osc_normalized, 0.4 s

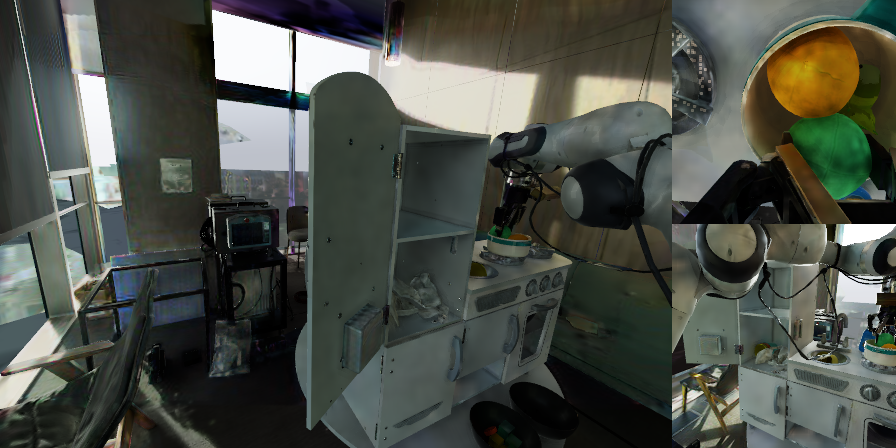R 596 -416 541, 17 -1 -99, -7 100 -2, 52. Camera 47 490 759, 87 -43 -23, -44 -90 3

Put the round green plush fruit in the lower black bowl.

[-0.044, -0.003, 0.121, 0.000, 0.000, 0.000, 0.73]
